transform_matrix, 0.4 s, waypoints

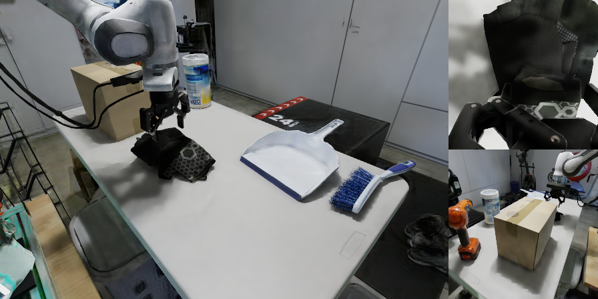R 468 -23 92, 2 12 -99, 99 11 3, 88. Camera 165 -593 434, 57 62 -54, 73 -69 -3
matrix: -0.111 0.994 0.020 0.468 0.987 0.107 0.118 -0.023 0.115 0.033 -0.993 0.092; gripper: 0.088

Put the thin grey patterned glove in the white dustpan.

matrix: -0.113 0.994 -0.011 0.482 0.993 0.113 0.036 -0.065 0.037 -0.007 -0.999 0.092
